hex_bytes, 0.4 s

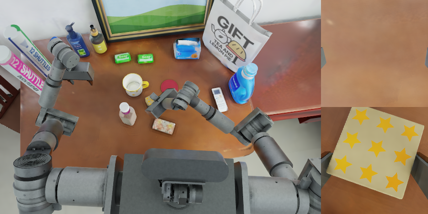R -37 1141 404, -37 87 34, 69 1 73, 60. L -366 1041 466, 0 100 -1, 100 0 -5, 80. Camera 1196, 0 95 32, 100 0 0

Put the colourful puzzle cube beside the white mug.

7FD7E88208088097F5000800800800800800800000
